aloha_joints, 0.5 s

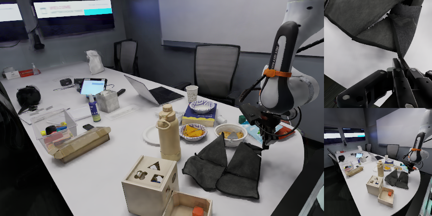R joints -38 24 -3 -158 -22 182 115, 291 -207 75, 0 0 -100, 72 -70 0, 6. Camera 15 527 604, 72 -56 -42, -65 -75 -10
[-0.660, 0.424, -0.047, -2.750, -0.378, 3.184, 2.005, 0.06]

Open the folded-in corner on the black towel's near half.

[-0.684, 0.513, -0.055, -2.677, -0.391, 3.199, 1.988, 0.00]
